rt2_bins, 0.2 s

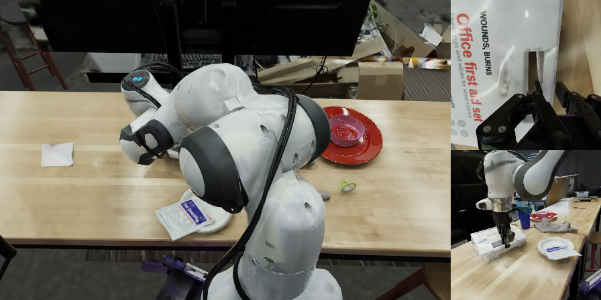R 346 443 54, 21 1 -98, -98 -6 -21, 29. Camera -212 1 908, 58 25 -78, 41 -91 0

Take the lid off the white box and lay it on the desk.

0 128 128 128 128 128 128 171
